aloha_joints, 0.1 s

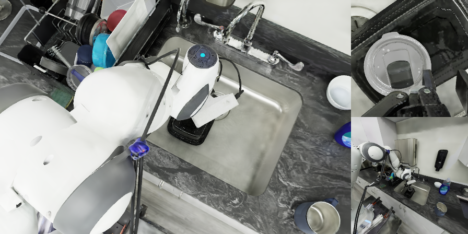R joints -15 34 4 -118 -5 152 -69, 572 -116 8, -1 0 -100, -86 51 0, 26. Camera 255 -222 943, 26 15 -95, 48 -88 0
[-0.269, 0.602, 0.065, -2.057, -0.079, 2.647, -1.206, 0.30]

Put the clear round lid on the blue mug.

[-0.270, 0.629, 0.072, -2.034, -0.080, 2.648, -1.220, 0.30]
